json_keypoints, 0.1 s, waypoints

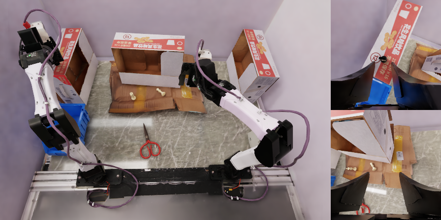R 384 -117 259, 88 17 -45, 9 -98 -20, 83. L 452 487 318, 79 31 -54, 37 -93 0, 46. Camera -191 45 943, 50 -6 -86, -5 -100 4
{"right": {"points": [278.5, -137.9, 313.1, 378.8, -66.7, 269.1, 388.2, -167.4, 248.7]}, "left": {"points": [357.9, 449.8, 381.9, 464.2, 456.5, 317.6, 440.1, 517.4, 317.5]}}

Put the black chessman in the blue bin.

{"right": {"points": [278.5, -137.9, 313.2, 378.8, -66.7, 269.2, 388.3, -167.4, 248.7]}, "left": {"points": [368.1, 455.5, 364.3, 475.4, 460.0, 301.8, 453.1, 520.7, 301.4]}}
